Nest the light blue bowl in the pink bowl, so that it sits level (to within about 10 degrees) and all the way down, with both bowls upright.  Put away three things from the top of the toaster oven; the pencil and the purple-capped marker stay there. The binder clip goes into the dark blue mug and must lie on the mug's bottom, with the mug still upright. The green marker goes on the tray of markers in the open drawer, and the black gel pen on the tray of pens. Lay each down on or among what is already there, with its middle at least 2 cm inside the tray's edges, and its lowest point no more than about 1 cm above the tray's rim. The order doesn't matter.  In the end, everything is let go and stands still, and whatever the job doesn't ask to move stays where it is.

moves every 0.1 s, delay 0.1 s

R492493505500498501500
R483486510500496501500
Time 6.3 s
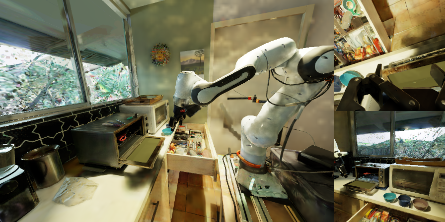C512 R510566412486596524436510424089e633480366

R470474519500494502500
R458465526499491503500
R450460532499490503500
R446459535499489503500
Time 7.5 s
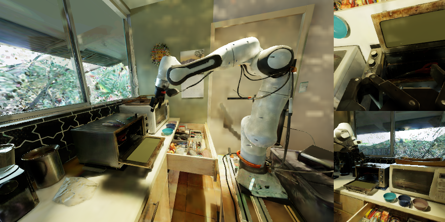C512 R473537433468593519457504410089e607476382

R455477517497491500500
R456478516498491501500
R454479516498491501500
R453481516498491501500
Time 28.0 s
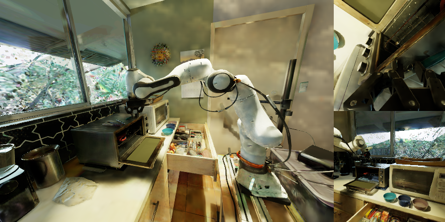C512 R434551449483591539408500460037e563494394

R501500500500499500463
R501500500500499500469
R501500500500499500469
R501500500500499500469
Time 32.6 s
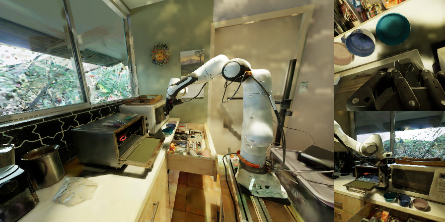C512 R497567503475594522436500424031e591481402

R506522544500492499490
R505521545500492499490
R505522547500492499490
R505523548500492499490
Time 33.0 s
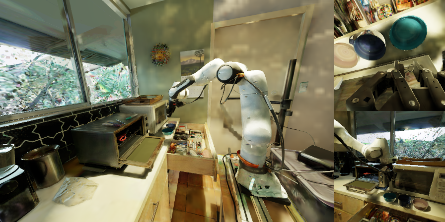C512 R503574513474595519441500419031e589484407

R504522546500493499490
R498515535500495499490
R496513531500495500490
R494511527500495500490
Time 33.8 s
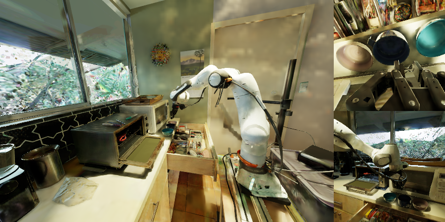C512 R510583527473595518448501415031e584489416

R492506515498496500490
R492506514498497500490
R491504511498497500490
R491504511498497500490
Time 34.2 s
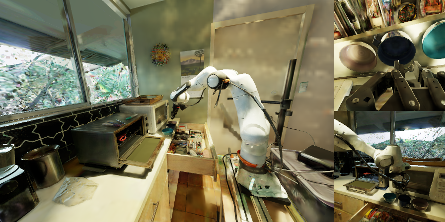C512 R511585530473595517450502414031e583491418

R491504511498497500490
R491503510497497500490
R491503508497498500490
R490501507497498500490
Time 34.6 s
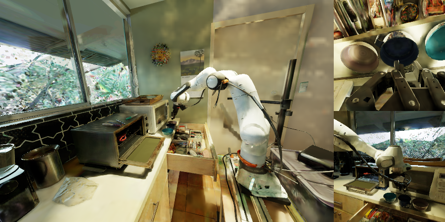C512 R512586532473595517451502413031e583491419

R489501506
R489500505
R489500505
R490499506
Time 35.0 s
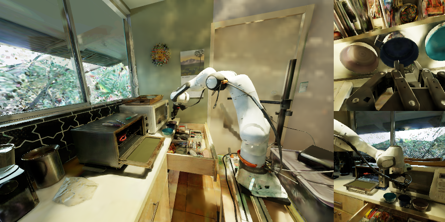C512 R511587532473595515452500413031e582492420

R492497507
R494496505
R497496503
R499497501
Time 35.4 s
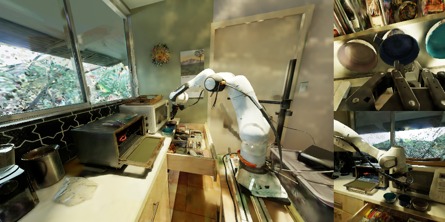C512 R509586534473595514452499412031e581494422

R501498499
R501499498
R501500498
R501500498
R501500498
R501500498
R501500498
R501500498
R501500498
R498511500501500501490
R495523502502500502490
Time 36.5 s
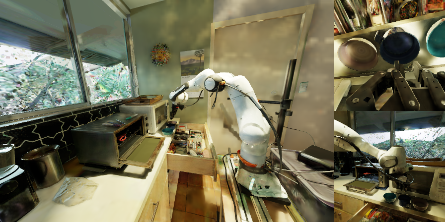C512 R509586534473595514452499412031e581495423

R492536505503500503490
R491545509504500503490
R491546511504501503490
R493541511503501502490
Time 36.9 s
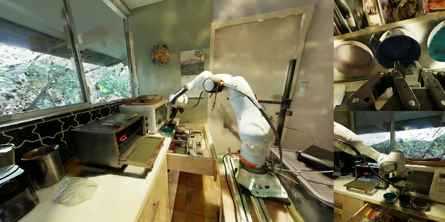C512 R507597533470594514453498412031e579497425

R494533511503501502490
R495526510503500502490
R495518509503500501490
R496515509503500501490
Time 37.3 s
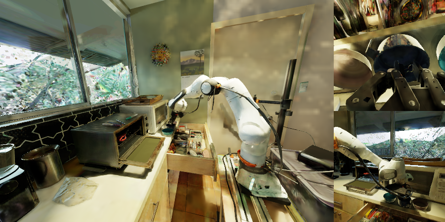C512 R506606534470594514452498412031e577500428

R496512509503500501490
R495511509503500501490
R496511509503501501490
R495511509503501501490
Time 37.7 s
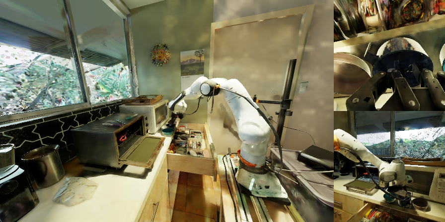C512 R505609534470594514453498412031e576502429

R495512509503500501490
R496509509
R496506509
R497503510503501501490
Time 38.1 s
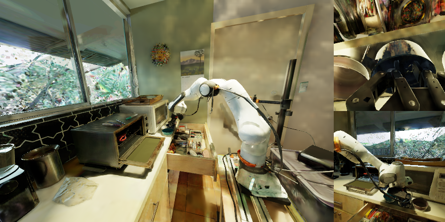C512 R505612534470594514453498412031e576503430

R496502509503501501490
R496501509503501501490
R496502509
R497502508
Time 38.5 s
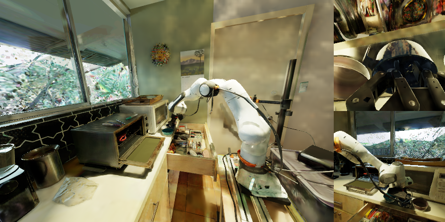C512 R505612535469594516452499412031e576503430

R497502506
R498501504
R499500502
hold
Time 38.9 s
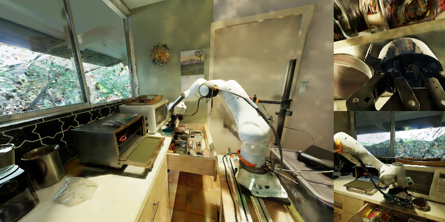C512 R504613537469594517452500412031e575504431

hold
hold
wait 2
R500500499500500500515
R501500499500500500515
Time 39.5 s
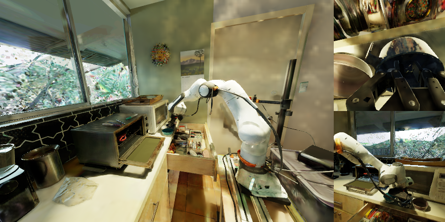C512 R504613537469593517452500412031e575504431

R501500499500500500515
R501499499500500500509
hold
hold
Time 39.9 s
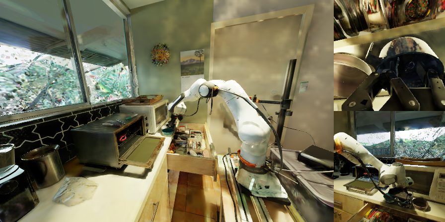C512 R504612537469593517452500412046e575504431

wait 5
R502489498
R504479497499501500500
R507462494498503501500
R511449490497505500500
R515452480493510500500
R518459472490513498500
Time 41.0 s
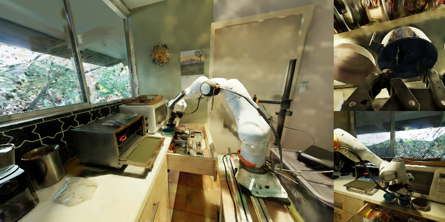C512 R504600537466592518449498414046e578500428

R519476468486517497500
R518488467484519496500
R516498466483521495500
R516503467483522495500
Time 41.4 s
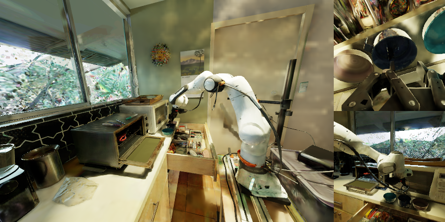C512 R506593530468594511435487425046e581495423

R516505466483522495500
R516505465483522495500
R516504466484521496500
R515503468485519496500
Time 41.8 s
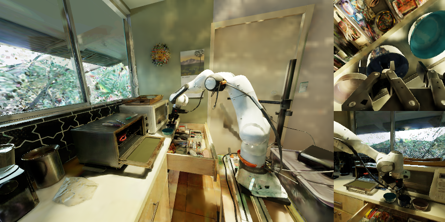C512 R508595522471596502422477442046e582493421

R513502472487517497500
R511501475489515497500
R510500478490512498500
R509500480491511498500
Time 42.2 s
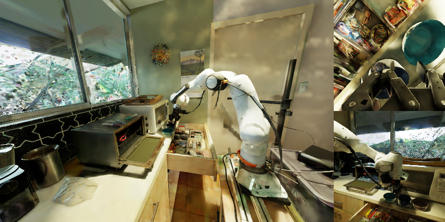C512 R510597516472596497414473456046e582492420

R509499481491510498500
R509499482492510498500
R508499482492509498500
R508499484493508498500
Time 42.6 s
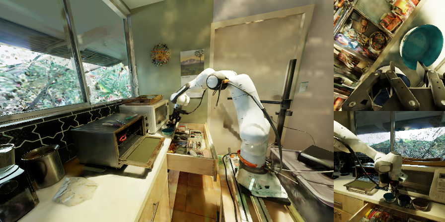C512 R511597513471596494411471464046e583491419

R507498487495505498500
R507498489496504498500
R506498491496503498500
R506498491497503498500
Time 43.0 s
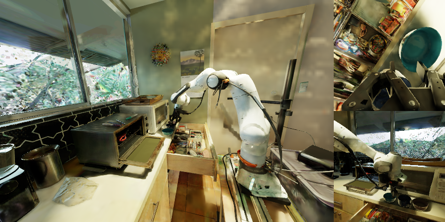C512 R511597512471595492410470467046e583491418

R506498492497503498500
R505498493498502498500
R503498495
R502499497
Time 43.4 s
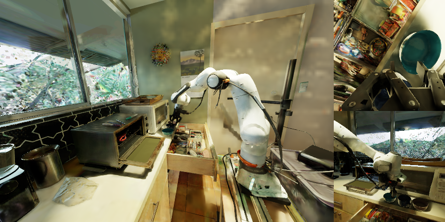C512 R512596510472596491409470470046e583490418

hold
R501501501
R501501502
R501501502
R501501502
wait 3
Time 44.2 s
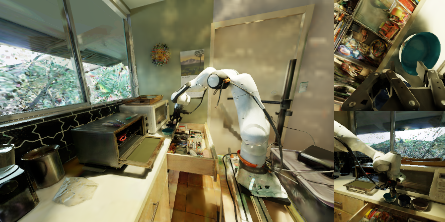C512 R513596510472596491409471470046e584490417

hold
hold
R496510501500500500484
R494519500500500500484
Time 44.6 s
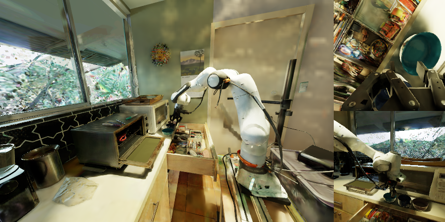C512 R513596510473596491409471470044e583490417

R493520500500500500487
R491523500
R489522502
R488521503
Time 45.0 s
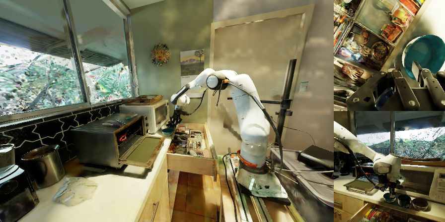C512 R513602509475596489409472470030e582491418

R488517503
R489515503501501503500
R489513503501501503500
R489513503501501503500
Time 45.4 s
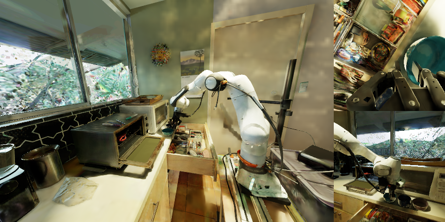C512 R512606508475596489408473470030e580493420

R489511503502500503500
R488511503502500503500
R488512503502500503500
R489510503502500503500
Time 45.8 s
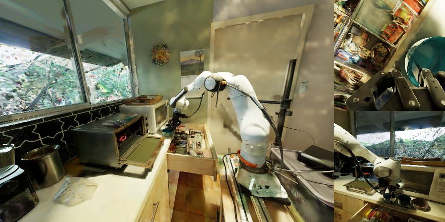C512 R511608508476596489408473470030e580494420

R491508503501501503500
R491505503501501504500
R492504503501501504500
R492503504502500504500
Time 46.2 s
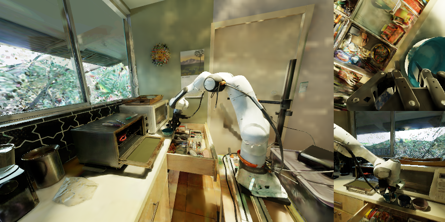C512 R511609508475596489408473470030e579494421

R492503504502500503500
R494504503
R496503501
R498502501
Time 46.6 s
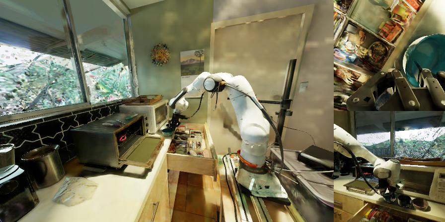C512 R509610509473596491409472470030e579494421

hold
hold
hold
hold
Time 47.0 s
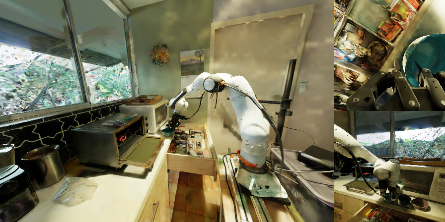C512 R508610509473596491409471470030e579495421

R501499500500500500470
R501499500500500500470
R501499499500500500473
R500499499500500500483
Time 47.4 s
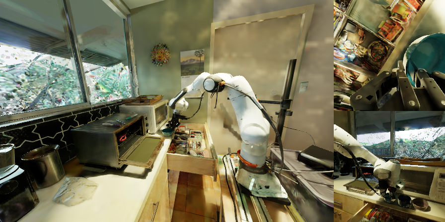C512 R509610509473596491409471470007e579495421

R500499499500500500493
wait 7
R501489500
R501479500
R501461501
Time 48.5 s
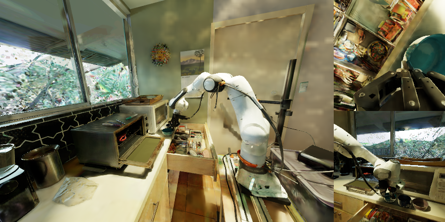C512 R508609509472596491409471470004e580494420

R503447501
R509450513498505498496
R515459526498510498496
R518474531497512497496
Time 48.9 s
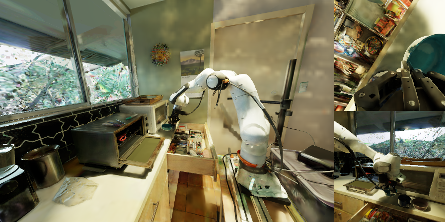C512 R509594512469595494409469472004e583491418

R519490538497514497496
R518500542497515496496
R515506545497516496496
R513509549497516496496
